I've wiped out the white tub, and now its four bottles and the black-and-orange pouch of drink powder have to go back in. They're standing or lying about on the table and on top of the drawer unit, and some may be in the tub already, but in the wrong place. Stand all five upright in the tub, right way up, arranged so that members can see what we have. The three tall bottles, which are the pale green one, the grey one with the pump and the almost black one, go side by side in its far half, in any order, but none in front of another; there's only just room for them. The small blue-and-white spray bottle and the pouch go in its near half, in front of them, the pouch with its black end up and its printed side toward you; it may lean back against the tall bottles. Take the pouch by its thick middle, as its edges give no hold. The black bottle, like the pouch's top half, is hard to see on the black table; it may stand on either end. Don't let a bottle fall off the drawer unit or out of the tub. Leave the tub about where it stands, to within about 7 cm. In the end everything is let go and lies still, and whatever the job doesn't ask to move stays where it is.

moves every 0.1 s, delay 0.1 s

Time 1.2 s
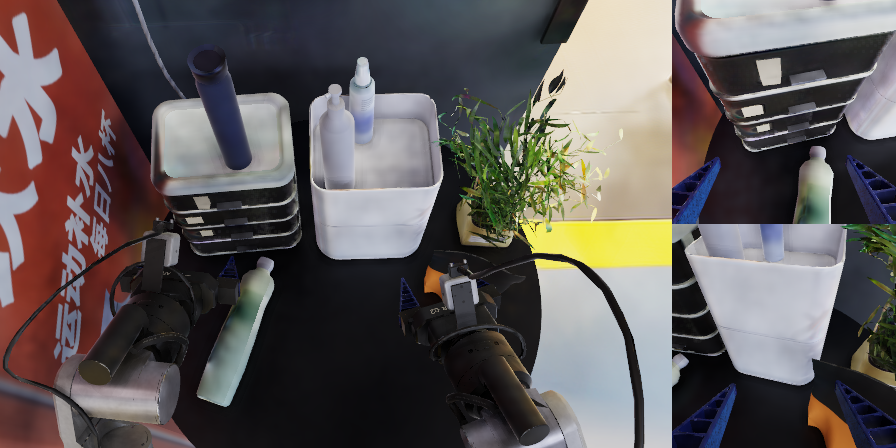C567 R539703320473543586596501529081e579697206 L452705326512559580599498487104e441700219

R467455535509491503500
R469456531509491503500
R471457528510492503500
R477464523508493503500
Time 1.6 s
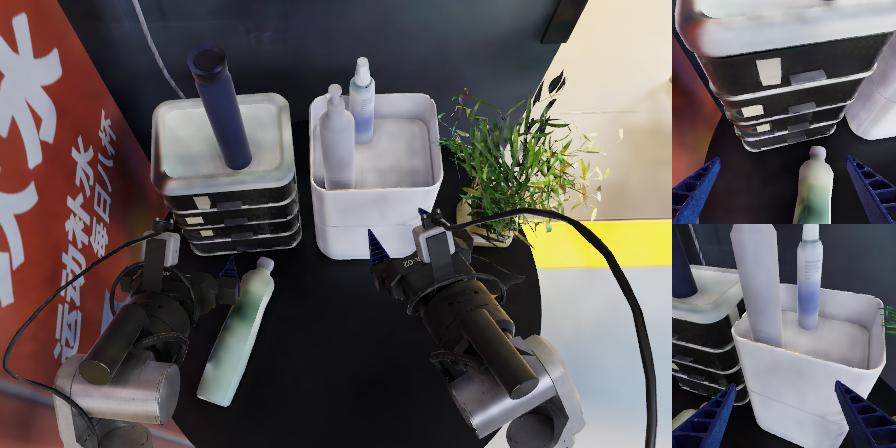C567 R525685334460530587591501541081e581695226 L452705326512559580599498487104e441700219

R480471519506494503500e506489528
R488480514505497501500e508490521
R491487508503498500500
R495495504
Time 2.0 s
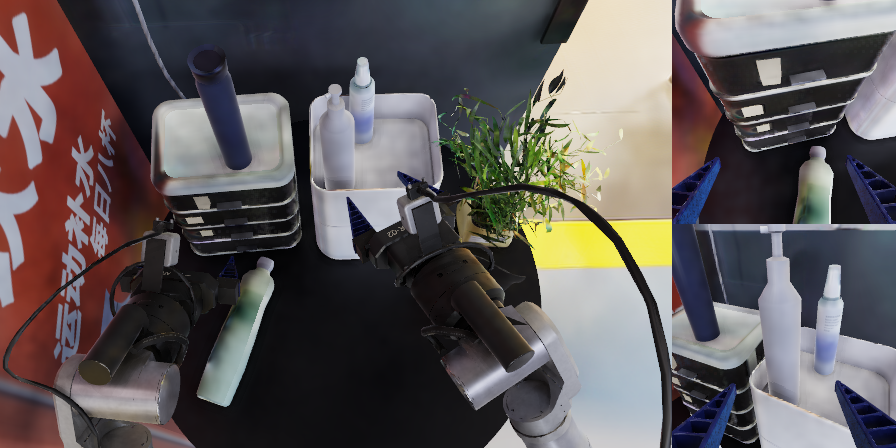C567 R518674340453521586588500548081e582692236 L452705326512559580599498487104e441700219

R499498502
hold
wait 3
R497502506
R494504512
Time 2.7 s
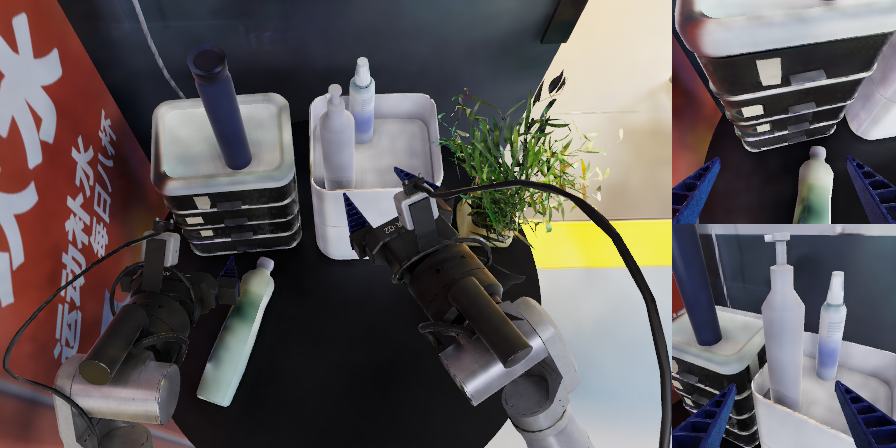C567 R517673341453521586588500548081e582691237 L452705326512559580599498487104e441700219

R486506523
R480508532
R480509532
R483509528e494488522
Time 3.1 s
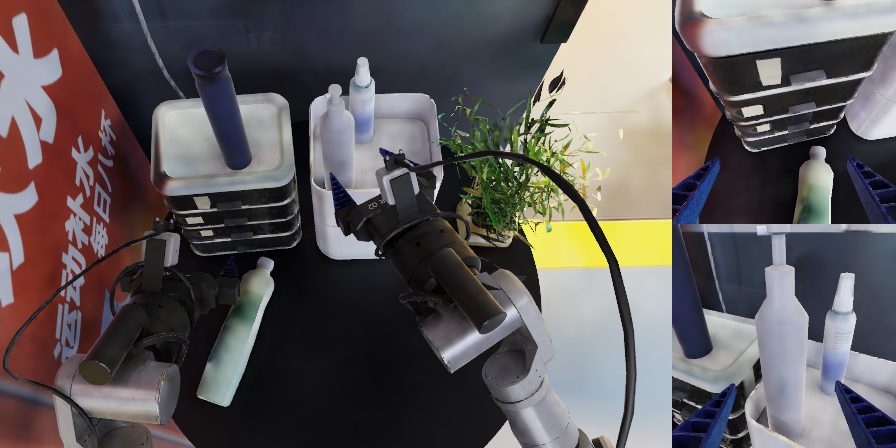C567 R511676352453521586588500548081e577689244 L452705326512559580599498487104e441700219

R487507522e499488518
R491505517
R493504512
R493503510
